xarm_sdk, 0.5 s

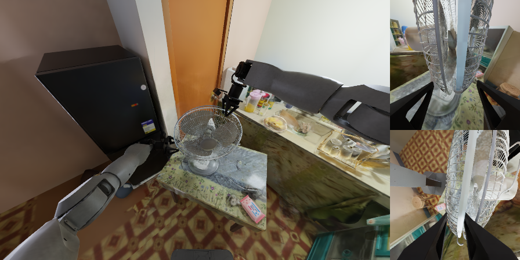R 683 -99 561, -29 31 -91, 96 12 -26, 33. L 664 178 303, 5 -100 -5, -99 -5 14, 89. Base. Camera 155 60 949, 71 0 -70, 1 -100 0
right.set_servo_cartesian([682.7, -98.9, 560.6, -163.8, -19.1, 91.9])
right.set_gripper_position(313)
left.set_servo_cartesian([663.7, 178.3, 303.0, 108.7, -81.2, -15.8])
left.set_gripper_position(839)
base.move(0.0, 0.0, 0.0)

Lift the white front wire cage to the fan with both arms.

right.set_servo_cartesian([684.9, -103.6, 559.6, -163.9, -18.8, 91.2])
right.set_gripper_position(0)
left.set_servo_cartesian([665.3, 172.3, 303.2, 107.0, -81.3, -13.9])
left.set_gripper_position(822)
